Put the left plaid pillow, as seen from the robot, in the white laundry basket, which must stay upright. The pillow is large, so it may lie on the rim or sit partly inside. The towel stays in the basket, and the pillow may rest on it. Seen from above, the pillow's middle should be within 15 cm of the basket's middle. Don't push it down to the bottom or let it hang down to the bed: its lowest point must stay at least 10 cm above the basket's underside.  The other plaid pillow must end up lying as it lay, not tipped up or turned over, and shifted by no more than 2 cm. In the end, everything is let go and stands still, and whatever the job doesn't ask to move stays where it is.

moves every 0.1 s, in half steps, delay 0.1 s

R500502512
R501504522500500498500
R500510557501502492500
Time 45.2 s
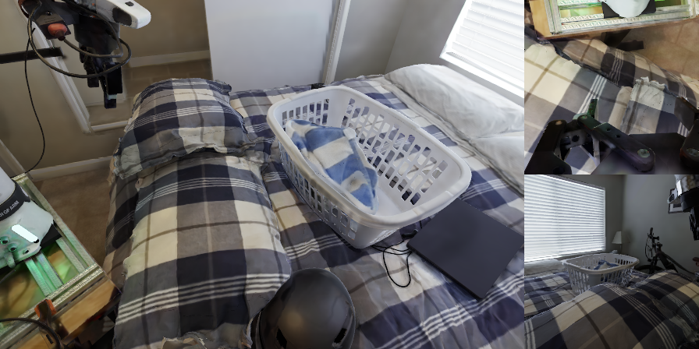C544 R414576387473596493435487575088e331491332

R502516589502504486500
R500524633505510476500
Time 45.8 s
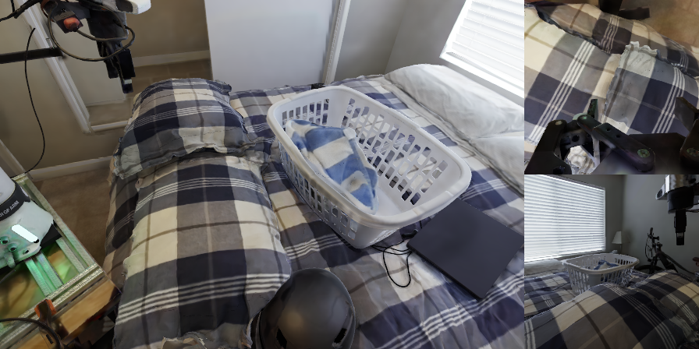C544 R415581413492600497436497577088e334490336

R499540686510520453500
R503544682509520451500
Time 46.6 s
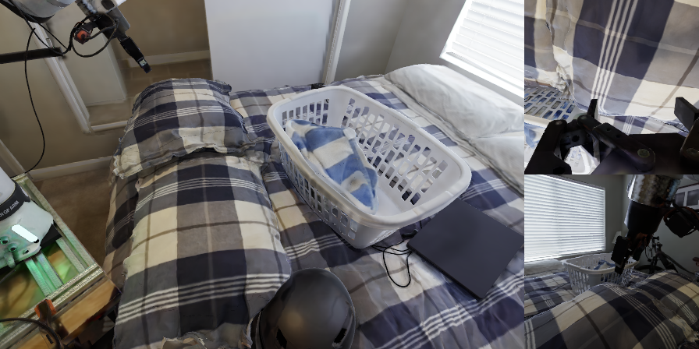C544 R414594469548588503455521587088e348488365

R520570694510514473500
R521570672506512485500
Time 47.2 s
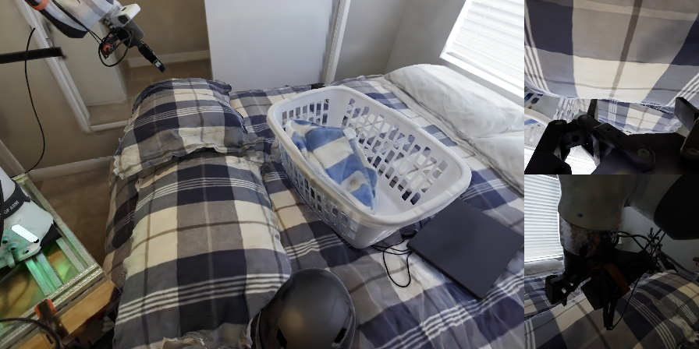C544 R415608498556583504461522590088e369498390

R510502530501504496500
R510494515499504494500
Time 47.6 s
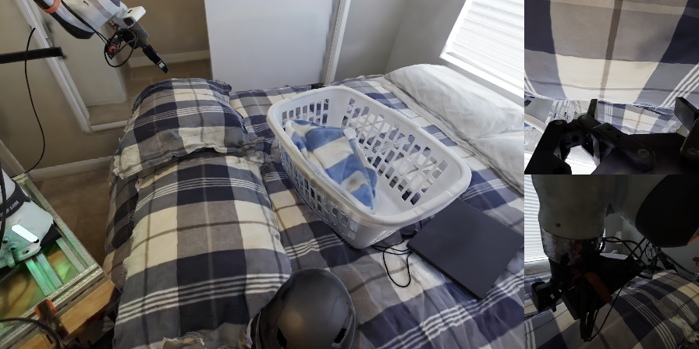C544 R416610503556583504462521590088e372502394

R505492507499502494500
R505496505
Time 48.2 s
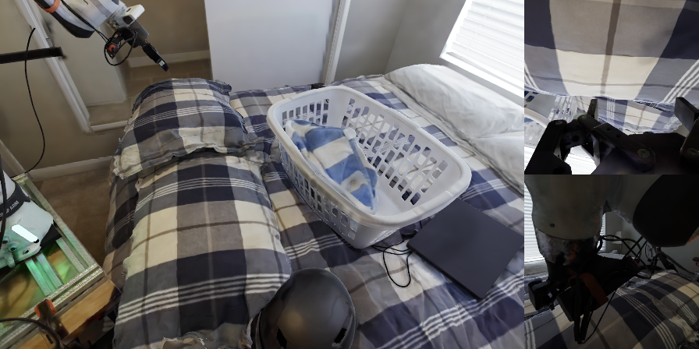C544 R416609503558581503463523590088e372502395

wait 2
R502510500
R504520501
R510548499
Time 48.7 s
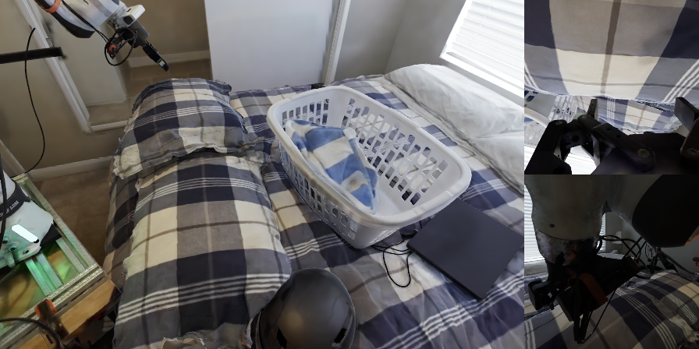C544 R417609503558581503463523590088e372502395

R516572502
R520596503
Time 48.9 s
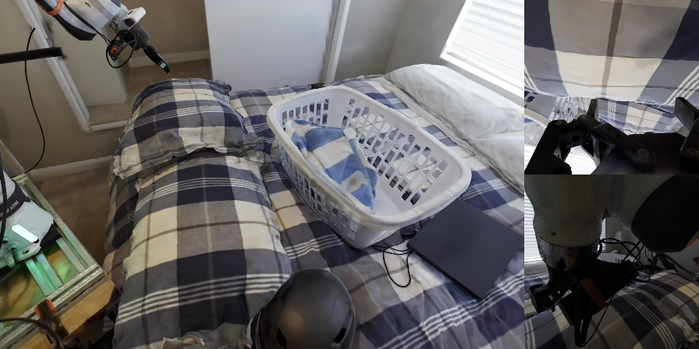C544 R418612503559581502464524590088e373503396

R521612507
R519606511
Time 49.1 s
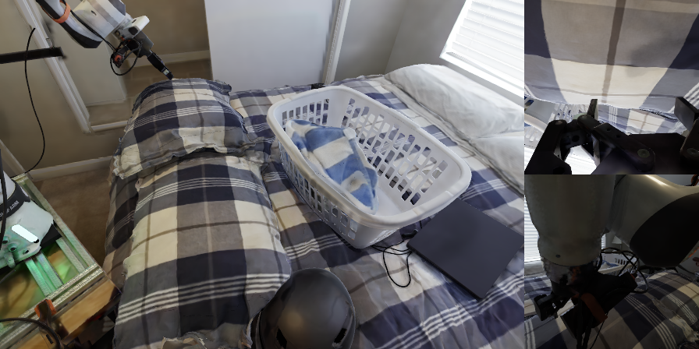C544 R420621502559580501464525590088e375507399

R516592512506498503500
R512574516506498503500
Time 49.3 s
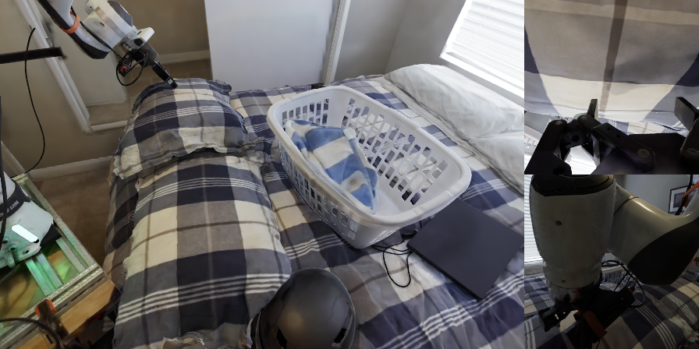C544 R422627502559580501464525590088e377509401

R508560515506498503500
R508550513
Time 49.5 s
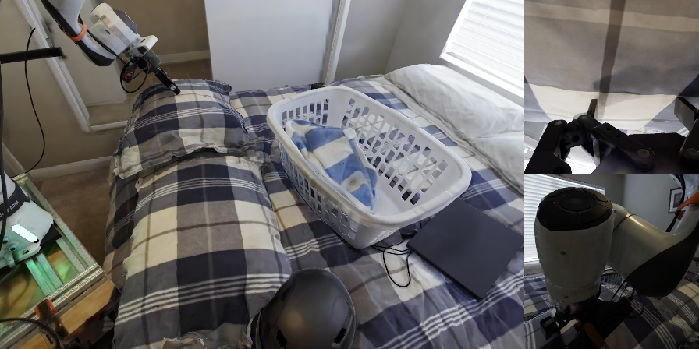C544 R422631502560580502464525590088e378511403

R509552511503498505500
R507546509503498505500
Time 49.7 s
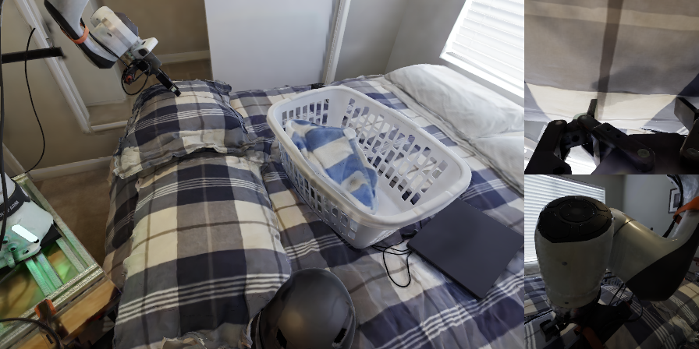C544 R423633502560580502464525590088e379512404

R507538509503498506500
R505530507503498506500
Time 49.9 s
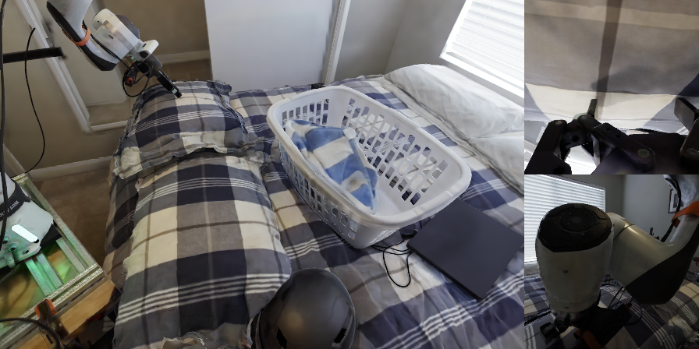C544 R423635503560580502464525590088e379513405

R505526507503498506500
R503524506503498506500
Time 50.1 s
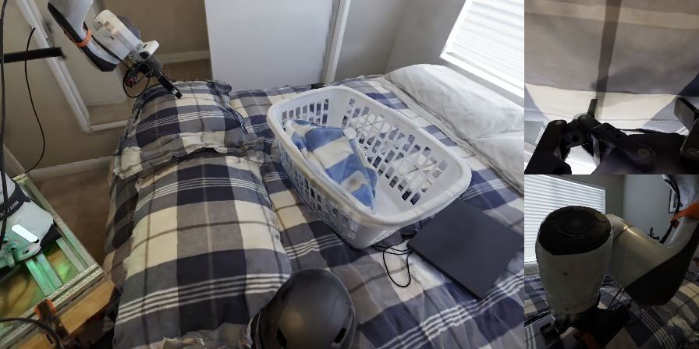C544 R423635503560580502464525590088e379514405

R503524506503498505500
R503524506503498505500
R503524506503498506500
R503524505503500506500
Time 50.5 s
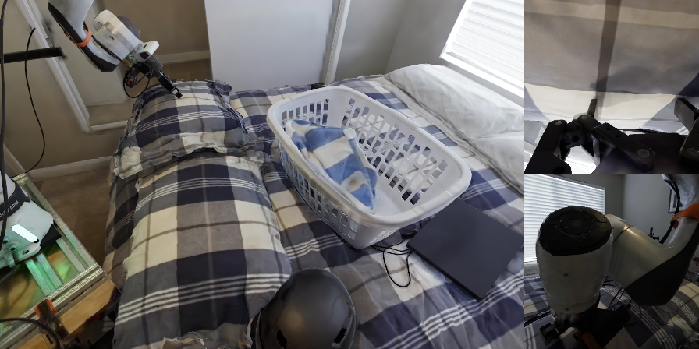C544 R423635503561580502464525590088e379514405

R503524505503500506500
R503524505503500506500
R503524505503500506500
R503524505503498506500
R503524505503498506500
R503524505503498506460
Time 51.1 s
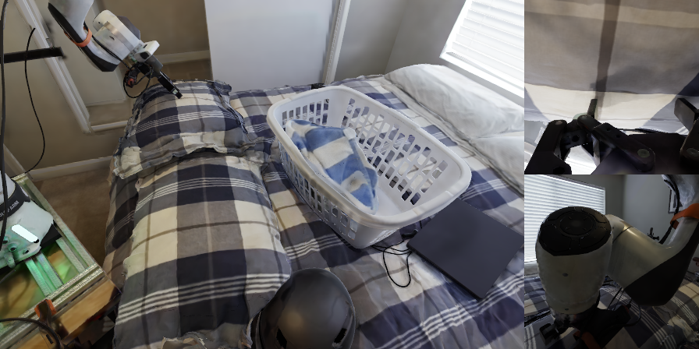C544 R423635503560580503464524590088e379514405

R501524504503498506460
R504524503501500504460
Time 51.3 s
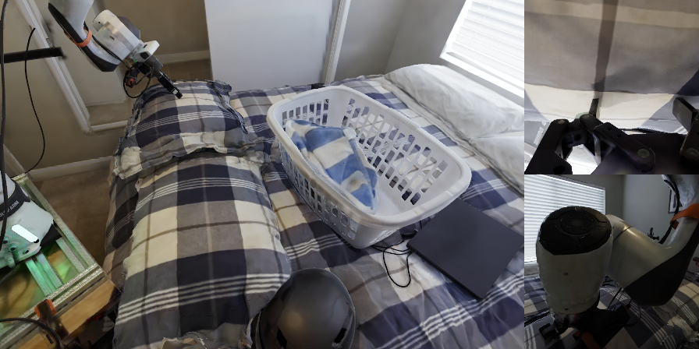C544 R422635504560580504463523590075e379514405

R511526493499502504460
R516528486497502504460
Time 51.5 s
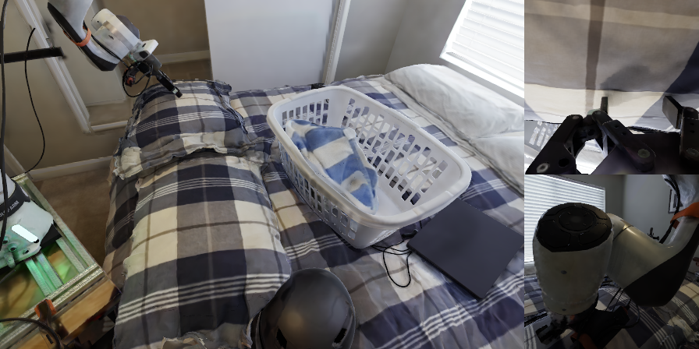C544 R421635506560580505462522590061e379514406

R519530480497502504460
R519532476495502503460
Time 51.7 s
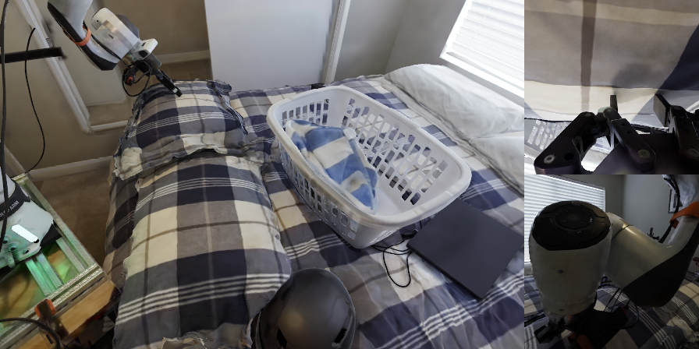C544 R421634507560580506462522590037e379514406

R518532474495502503462
R513532478495502505472
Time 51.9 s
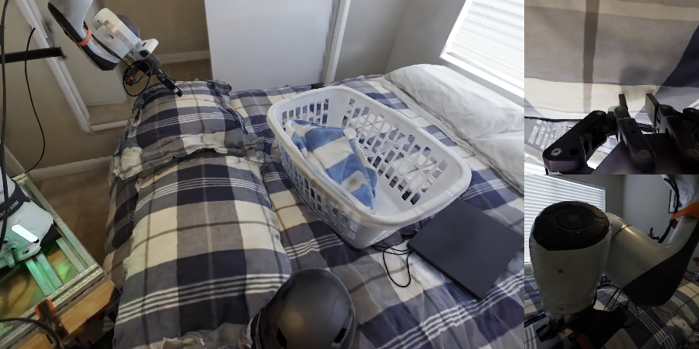C544 R422634506560580505463522590023e379514406

R511532479497502506481
R509530479497502506485
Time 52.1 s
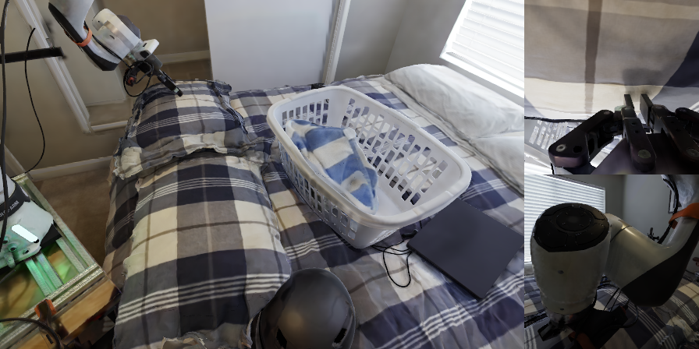C544 R422635506560580505463522590015e379514406

R509528481497502506485
R509526481497502504485
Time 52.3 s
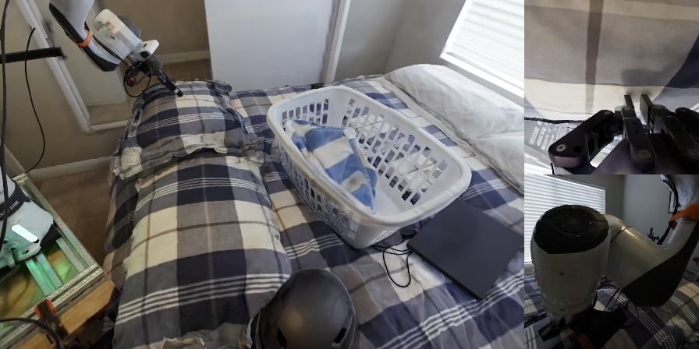C544 R423635506560580505463522590015e379514406

R509526481
R509524481
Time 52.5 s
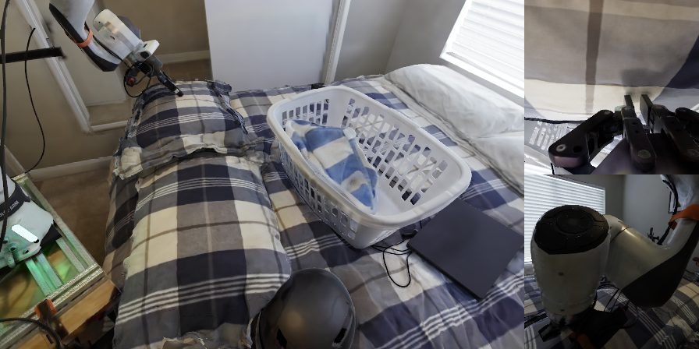C544 R423635506560580505463522590015e379514406

R509524481
R509524481
R509516481
R508506483
R509480481
R509454481
R509414481
R507376481
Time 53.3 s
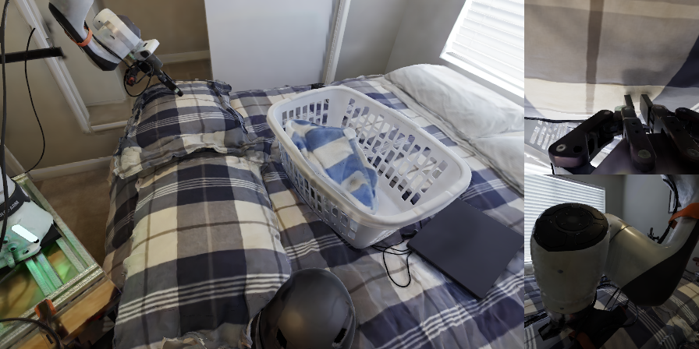C544 R423634506559580504464522591015e379514405

R504338484
R499300490
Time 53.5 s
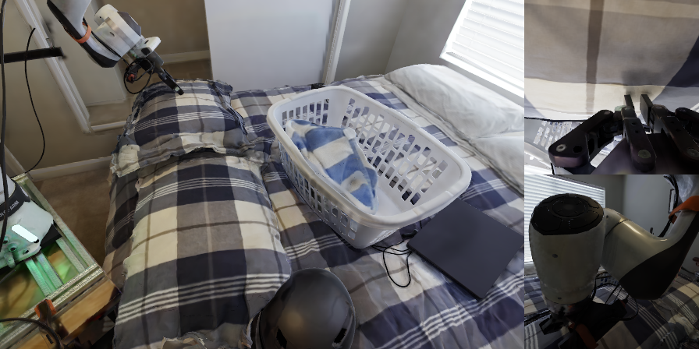C544 R424631505558581503465522591015e378512404

R493282493
R491282491500494498490
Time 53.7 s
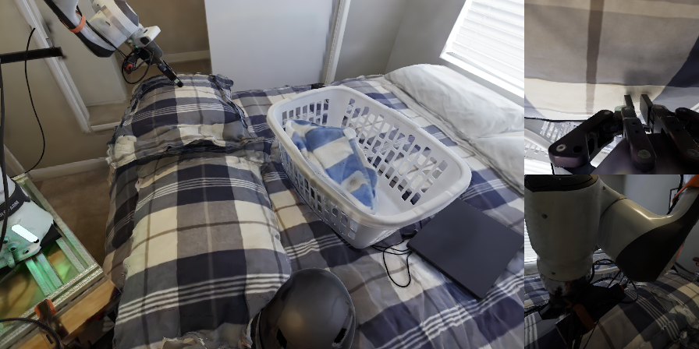C544 R425621505558582502465522591015e377508401

R489306490500494498490
R491332489
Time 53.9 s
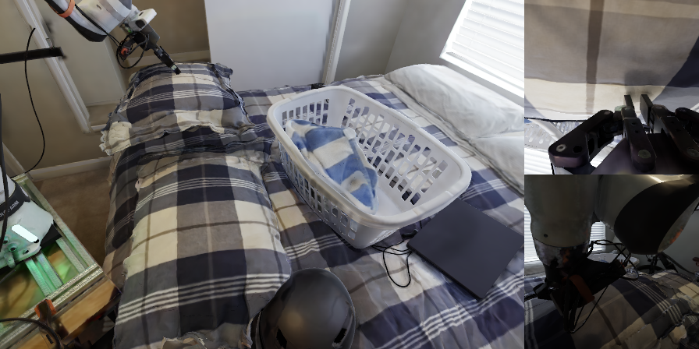C544 R425606505558581503465522591015e373503396

R493368489
R493396491
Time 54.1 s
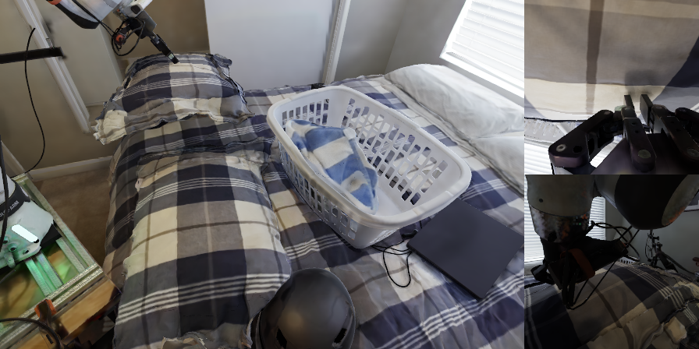C544 R424598505558581503465522591015e371501393

R495422493
R495436495
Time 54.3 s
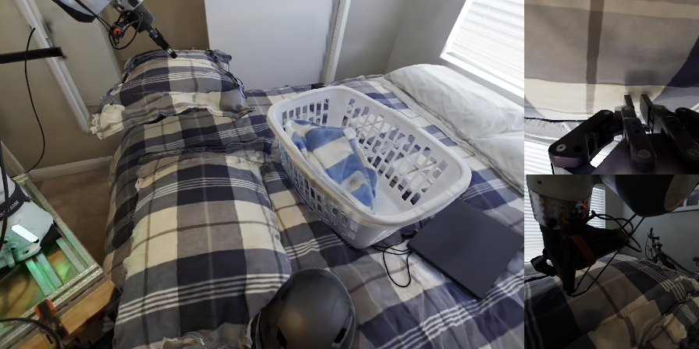C544 R424596504558581502465523591015e370500392

R494442497
R492442497
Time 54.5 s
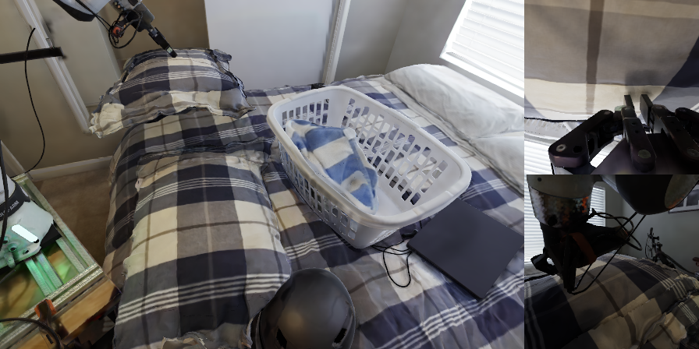C544 R425596504558581502465523591015e370500392

R492442497
R494444497
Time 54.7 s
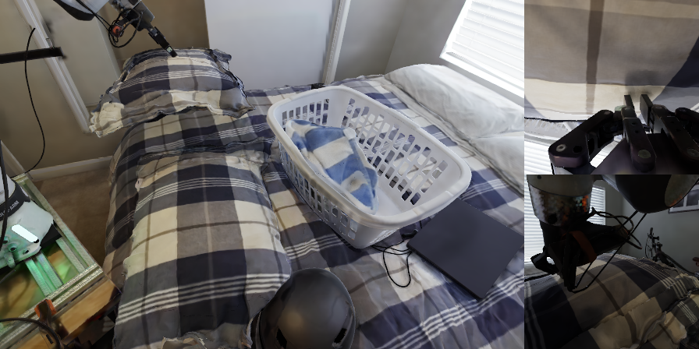C544 R424595504558581503464523591015e369499391

R497458495
R499476496
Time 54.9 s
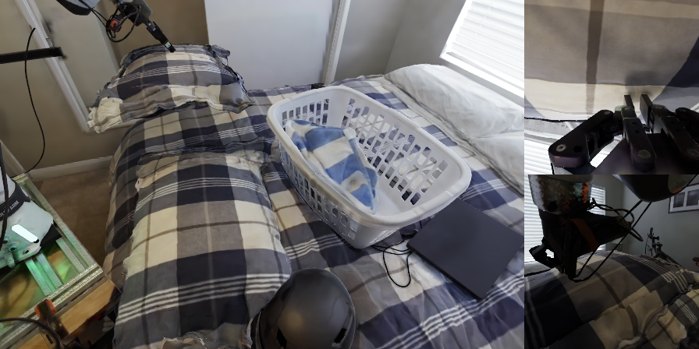C544 R424589504558581504463522590015e368498390

R501496496
R500510498
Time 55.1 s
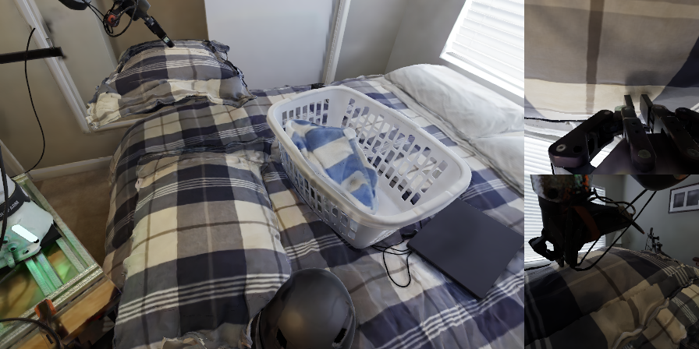C544 R424587504559581504463522590015e367497389

R500516498
R500512500
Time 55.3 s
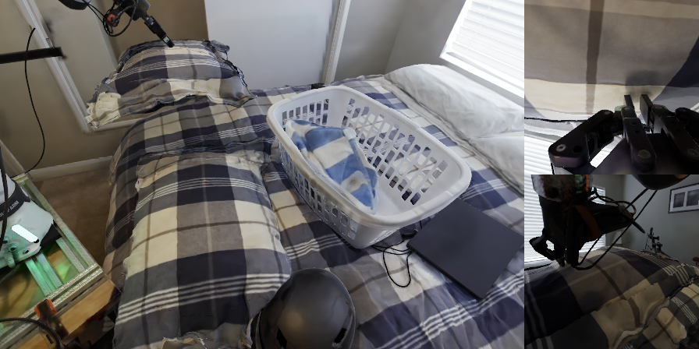C544 R424587503559581504463523590015e367497388

R499508504
R501504508
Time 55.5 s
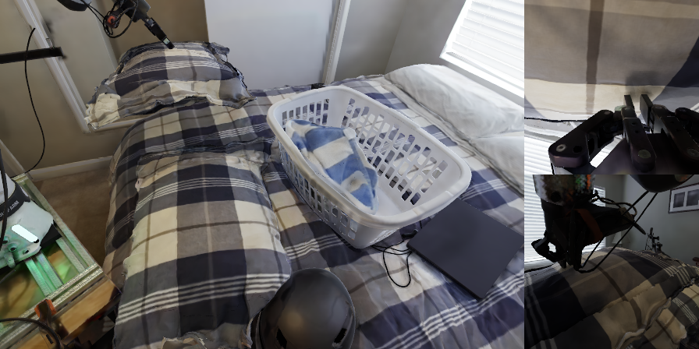C544 R424588503559581503463523590015e367497388

R501502508
R501502508
R501502508
R501502508
R501502508
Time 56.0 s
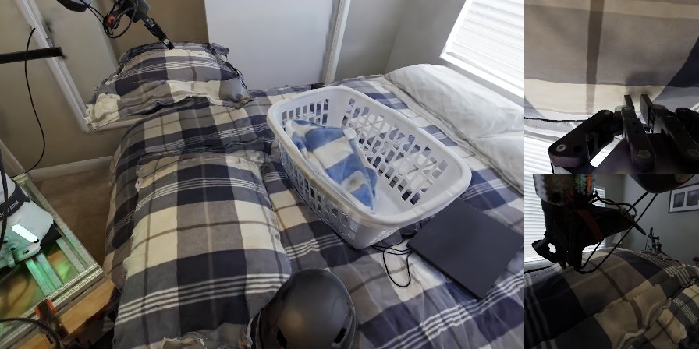C544 R423588503558581503463523590015e367497389

R501500506
R503498505
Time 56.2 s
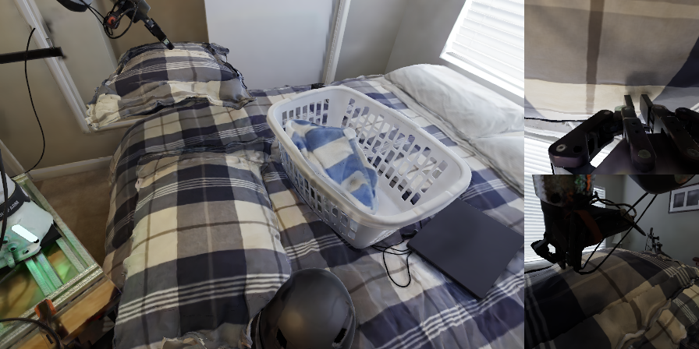C544 R423589503558581504462523590015e367497389

R503498505
R504498503
